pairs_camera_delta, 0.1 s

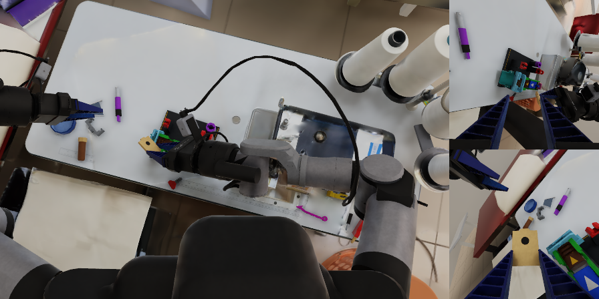R -180 -2 995, -88 -20 43, 47 -43 77, 39. L -323 -92 964, 74 -4 67, 66 -19 -73, 48. Camera 1159, 0 -18 -98

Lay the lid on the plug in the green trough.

R: position x=+5 y=-1 z=+10 rotation rx=+5.4 ry=+5.7 rz=-5.6 grip=-39 | L: position x=+0 y=+0 z=+0 rotation rx=+0.0 ry=+0.1 rz=+0.0 grip=+1
